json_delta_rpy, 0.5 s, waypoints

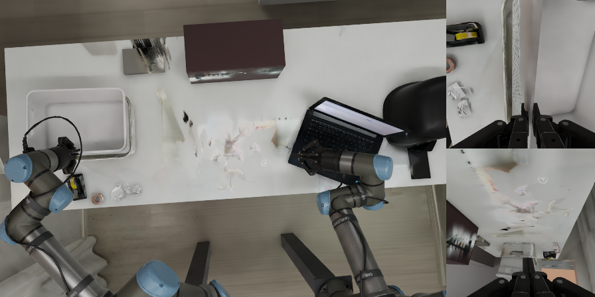R 611 -150 248, 20 77 -61, -98 20 -7, 0. L 696 629 251, 18 -13 -98, 98 0 18, 8. Camera 611 111 1552, 4 -1 -100, -9 -100 0

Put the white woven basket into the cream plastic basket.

{"right": {"position": {"x": -0.1, "y": -0.1, "z": -0.2}}, "left": {"position": {"x": 2.6, "y": 6.8, "z": 2.5}, "rotation": {"roll": -3.3, "pitch": -0.1, "yaw": 0.0}, "grip": 0.01}}
